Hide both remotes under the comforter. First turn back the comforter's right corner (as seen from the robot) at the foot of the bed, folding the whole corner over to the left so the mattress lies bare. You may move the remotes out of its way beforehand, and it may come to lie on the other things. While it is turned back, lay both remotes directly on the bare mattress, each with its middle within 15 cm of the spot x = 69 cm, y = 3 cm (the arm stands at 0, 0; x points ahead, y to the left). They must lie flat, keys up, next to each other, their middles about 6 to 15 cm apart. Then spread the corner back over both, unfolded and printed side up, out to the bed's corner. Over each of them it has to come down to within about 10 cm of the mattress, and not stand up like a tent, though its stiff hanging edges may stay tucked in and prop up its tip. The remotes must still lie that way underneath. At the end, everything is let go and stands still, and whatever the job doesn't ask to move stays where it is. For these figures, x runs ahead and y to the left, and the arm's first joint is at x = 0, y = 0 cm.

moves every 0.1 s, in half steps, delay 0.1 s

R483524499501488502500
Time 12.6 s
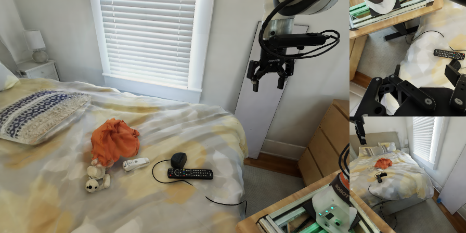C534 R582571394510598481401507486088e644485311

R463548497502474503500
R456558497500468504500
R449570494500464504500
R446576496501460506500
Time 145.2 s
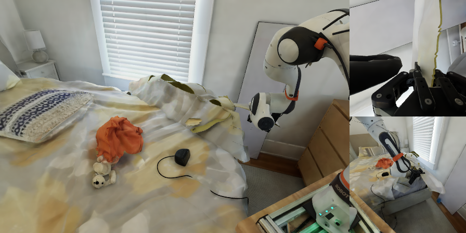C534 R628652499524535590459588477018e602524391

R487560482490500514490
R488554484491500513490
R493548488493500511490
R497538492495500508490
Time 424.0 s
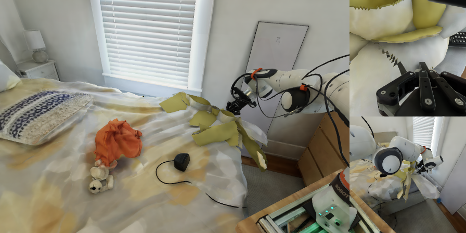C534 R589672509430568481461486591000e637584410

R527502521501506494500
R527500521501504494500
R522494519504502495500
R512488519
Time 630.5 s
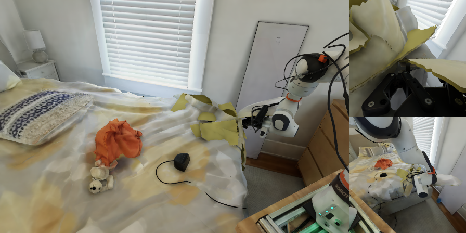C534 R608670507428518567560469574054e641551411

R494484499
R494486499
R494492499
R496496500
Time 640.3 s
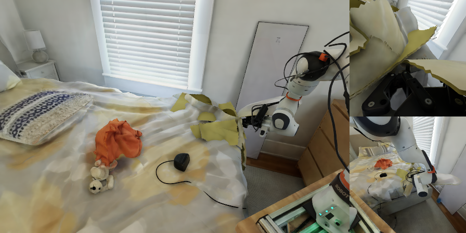C534 R607669507427518566560470574054e640550411

R519528481495502503500
R527514471489504505500
R535502462485506507495
R543494452481506507495
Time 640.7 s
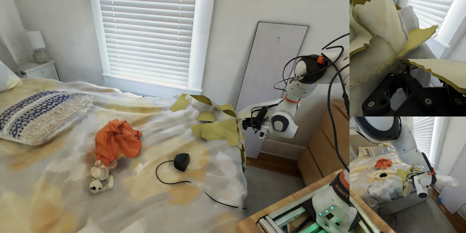C534 R607672506427519566560473575053e640552412

R549488443481506507494
R555480437478506507500
R555474437479508508500
R553470438479510511500
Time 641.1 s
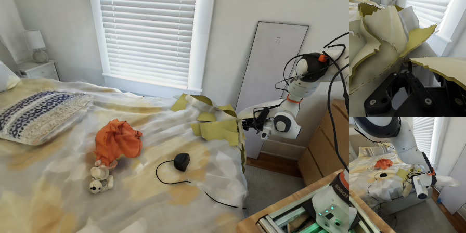C534 R609673503427522565562482576046e641550411

R547474447485510510500
R540472451484514520500
R535468454484520531500
R533464458483526541500
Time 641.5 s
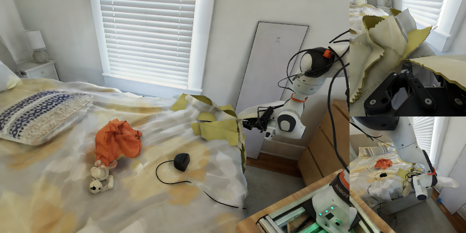C534 R612670499428522566566492575046e643546410

R533462463485532547500
R533462470486540546500
R532462475489546542500
R531466478489548540500
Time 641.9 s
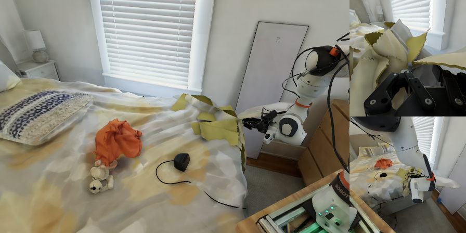C534 R613668496433513573574513566046e648546410

R531472478490550537500
R531476478493538526500
R534480479495524515500
R537484479497516507500
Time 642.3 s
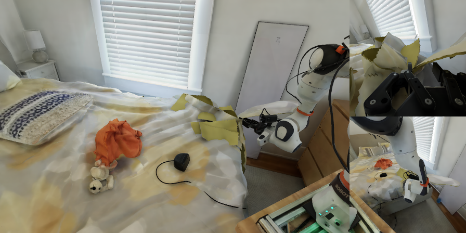C534 R613666496446506584581529550046e650545410

R539484483499512503500
R536484482498510501500
R533486482500510500500
R529488482500508500500
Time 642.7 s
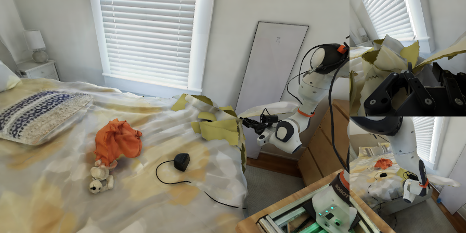C534 R614665496448506585582531548046e651545409

R518492484
R506498487
R497502492
R493504497
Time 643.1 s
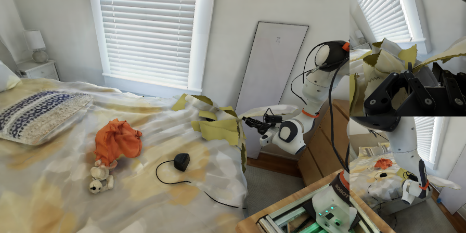C534 R618663494451506587583532545046e654543408

R494504501
R498504504
R498504504
R498504504
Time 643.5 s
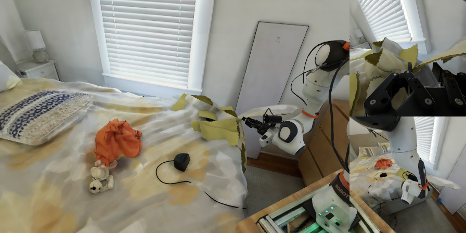C534 R617663493451506587584531545046e654542408

R498504504
R499504503
R498504504
R498504504
R498504504
R499506503
R501506502
R501506502
R503506501
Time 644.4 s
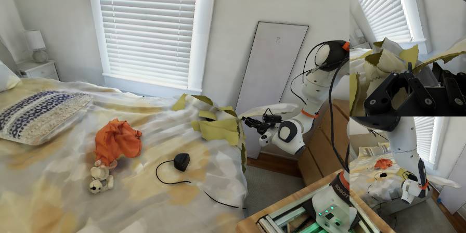C534 R617663494451505587584531545046e653543408

R502506499
R502504499
hold
hold
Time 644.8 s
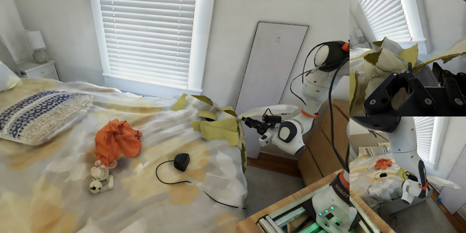C534 R617664494451506587584530545046e653543409

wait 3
R503496501490502514500
R506494501484504527500
R508490502477506538500
R510488505474506542500
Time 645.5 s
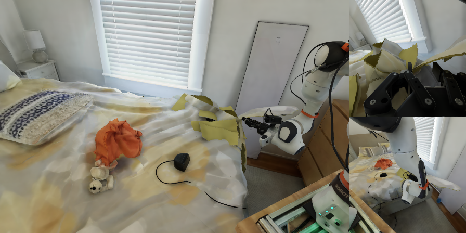C534 R617664494451506587581538544046e653543409

R513486506473508543500
R515482505472508546500
R515480505472508546500
R515478505472506546500
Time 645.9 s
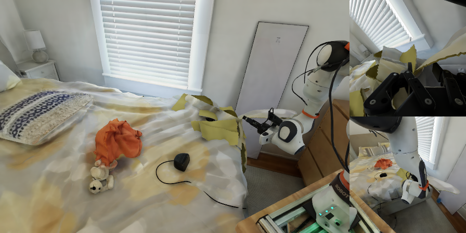C534 R618664494453506588572560535046e656543408

R512478504472506546500
R512478504471506544500
R511478503471506544500
R511478503473506543500
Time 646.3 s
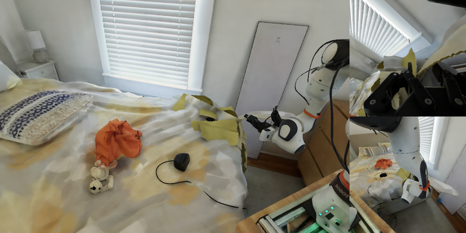C534 R620663496455508589557579522046e659542407

R511478503474506545500
R513478501474506545500
R512480500472506546500
R513480501471506544500
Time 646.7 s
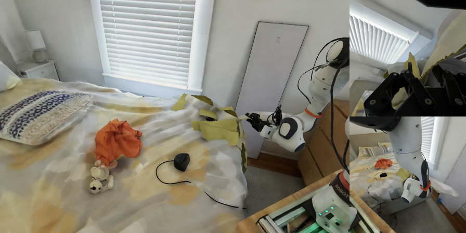C534 R622663497457509590538592509046e662542406

R509486499480504532487
R508492497487500517487
R504492495494498509491
R502496496498498504483
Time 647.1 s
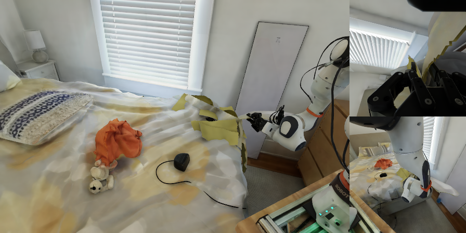C534 R623663497459512590524597499033e664541405

R502500496499496503483
R502502496498496501487
R502504499499496503480
R497504502501496502484
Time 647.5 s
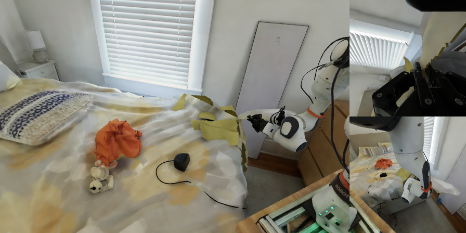C534 R625665497459513590524597497015e665541405

R495502503502496503486
R493500504502496503490
R492498503501496502490
R492496503503496501491
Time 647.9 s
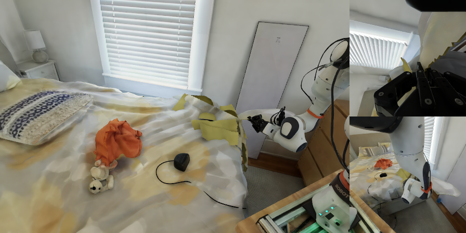C534 R625666497459513590524597497009e665542405

R492496503
R492496503
R492496503
R491496501
R491496501
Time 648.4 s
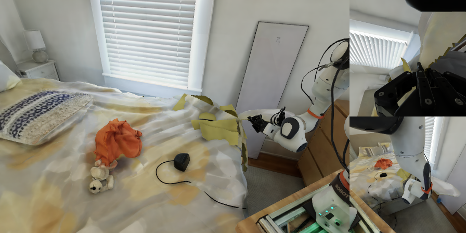C534 R625666497458513590523597497008e666543405

R491496501
R491496501
R491496501
R491496501
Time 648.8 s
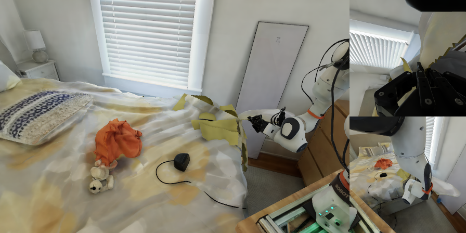C534 R625666497458512590523597498008e666543405

R491496501
R491496501
R491496501
R482496490501498502492
R470498479503498505492
R461498468503498508492
R453498459504498510492
R450496454504498510492
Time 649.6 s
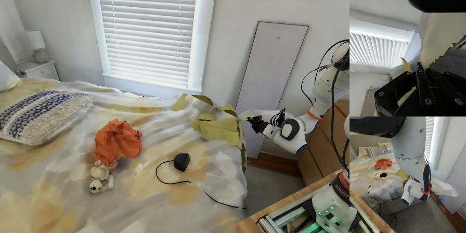C534 R623666495457511590521598498008e667544405

R450494454505500508492
R455496458506500513492
R461500461508500516492
R473498472507500515492
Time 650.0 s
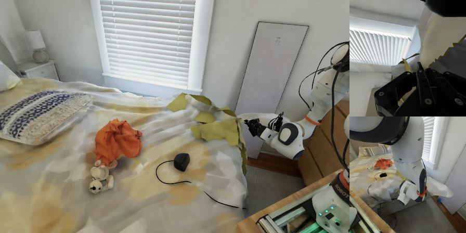C534 R617667489456508590516599499008e667547405

R484504482509500522492
R494508490511502529492
R500512496510502534492
R504516500510502534492
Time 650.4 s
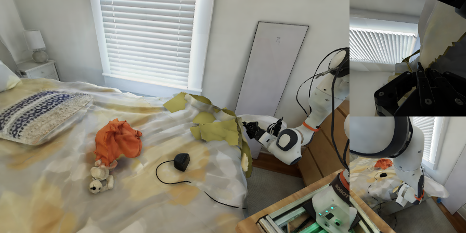C534 R614668485455500589506600503008e669553406

R507518500508502532492
R509518499507504531492
R509518499507504531492
R511514498506504525492
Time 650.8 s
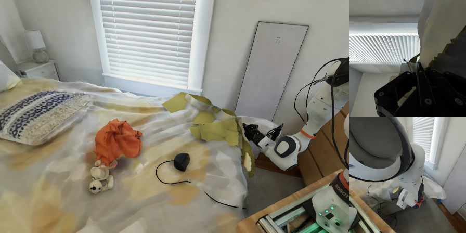C534 R613671485456490589492599507008e671562406

R511508498503502517536
R513504499502502511536
R513500499500502507534
R518500498500502504524
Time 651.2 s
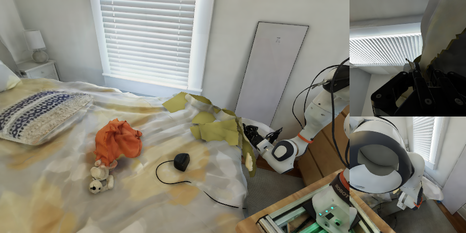C534 R612672485457485589484598509025e671568406

R521502496499502503514
R520504494
R517506494
R510504494
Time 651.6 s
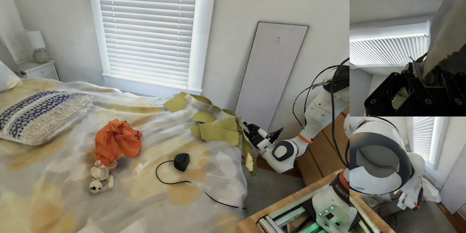C534 R613672486458484589483598510044e671568406

R504502495
hold
hold
hold
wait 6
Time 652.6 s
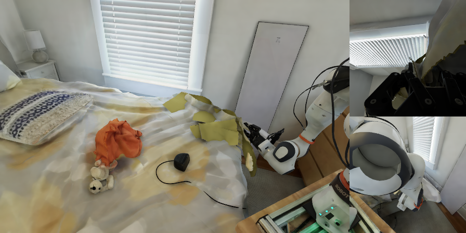C534 R614673485458484589483598509044e672568406

R510510494491500494509
R523522488484502486509
R533532482476502480515
R540536482472502475508
R543534482470502474514
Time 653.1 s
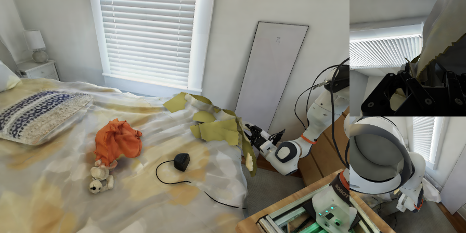C534 R617676483457491590487599504059e672566405

R545532481471504473508
R532522487477504479506
R526520486478504481509
R524522485478502481509
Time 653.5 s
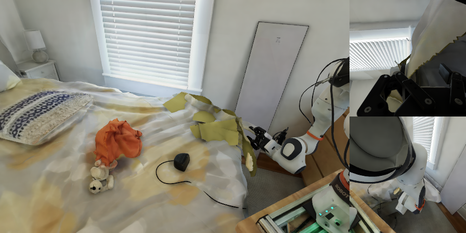C534 R622681481457505590496600492072e673560405

R524524485481502481506
R518518491485502483500
R515516493486502485509
R512516493487502487509
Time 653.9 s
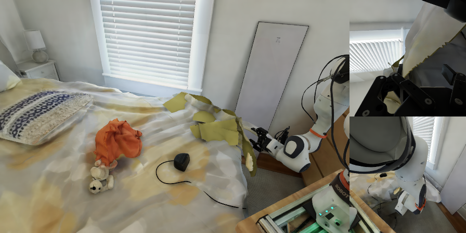C534 R626683479458514590502599485081e672556405

R512516493487502487506
R514516492487502487500
R516516492486502485500
R515514493487502487500
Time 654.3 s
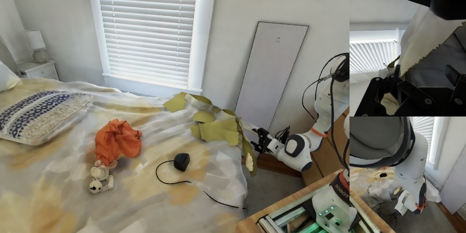C534 R627685477459520589506598481088e672554405

R510508496491502489500
R506506499492502491500
R503504498493502493500
R502504499496502493500
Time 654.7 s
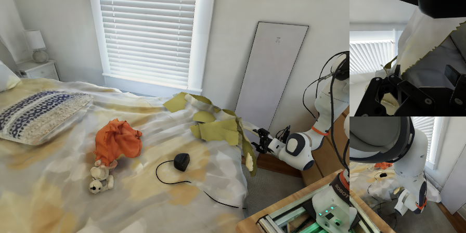C534 R628686477460523588508597478088e671553405

R502504499496502493500
R503504501496502493500
R503504501497502495500
hold
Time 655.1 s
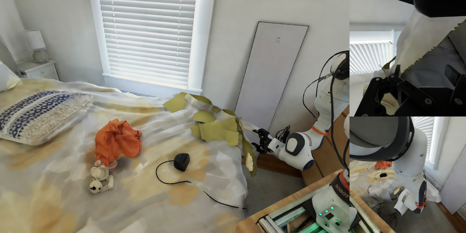C534 R629687477461525588510597477088e671552405

hold
hold
hold
hold
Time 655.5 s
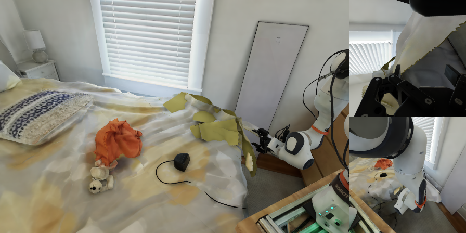C534 R629687477461526588511596476088e670551405

hold
R494498518
R491496534
R486494546
R483494553
R481496549
R487498536
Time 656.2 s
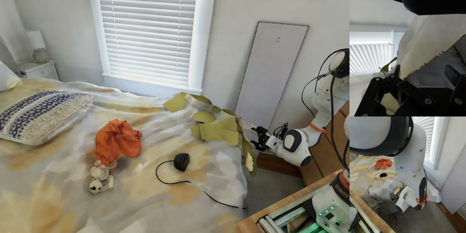C534 R628686481462526589512596477088e669551406

R491502531
R494502528
R495502529497500507500
R493502530497500507500
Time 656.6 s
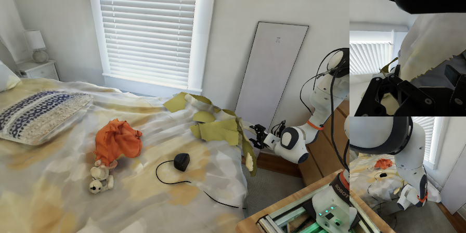C534 R626685485461526588513596477088e667551406

R491502531
R492502529
R493504523
R494504518
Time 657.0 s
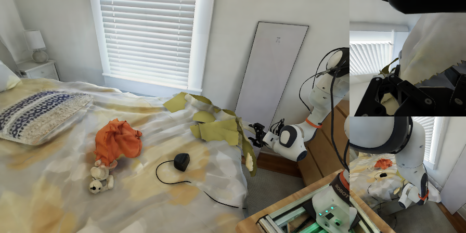C534 R626685487461527588513596477088e667551407

R497506514
R497506511
R497506511
R497506511
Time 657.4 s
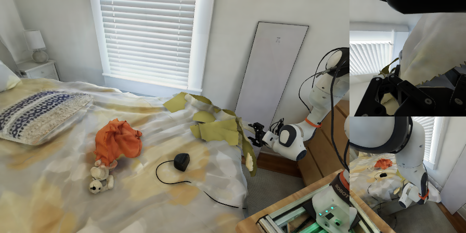C534 R625684488461527588513596476088e666551407

R499506510
R499506506
R499508503
R498508501
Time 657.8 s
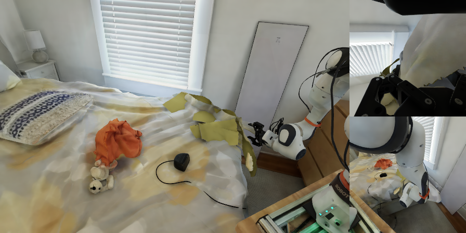C534 R625684489461527588511596476088e666551407

R497506499
hold
hold
hold
